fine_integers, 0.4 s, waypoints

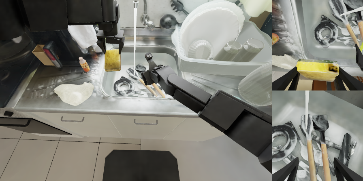R 623 -32 127, 58 26 -77, 46 -89 5, 66. L 650 146 259, -18 7 -98, -2 -100 -6, 64. Base. Camera 220 25 649, 50 2 -86, 2 -100 -1
62314,-3155,12677,-27680,-7052,-10126,6569,64966,14600,25900,-30629,265,2791,6361,0,0,0

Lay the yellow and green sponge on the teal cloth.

57031,-425,18470,-26902,-6388,-13768,9751,65006,13738,26483,-31061,-2760,2540,5753,0,0,-3
